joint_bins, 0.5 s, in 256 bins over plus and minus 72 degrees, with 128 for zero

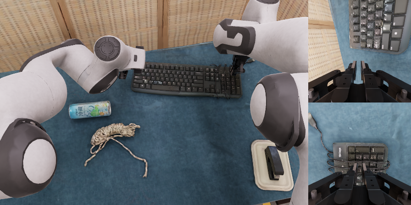R joints -15 39 -3 -93 3 132 43, 663 -457 87, 1 0 -100, -96 29 -1, 10. L joints -1 55 -25 -81 53 160 7, 778 -52 89, 51 -16 -84, -81 25 -54, 10. Camera 115 -21 879, 51 -11 -86, -21 -98 0

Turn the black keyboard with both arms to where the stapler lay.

124 130 128 128 128 130 124 29 128 129 129 129 128 129 128 30
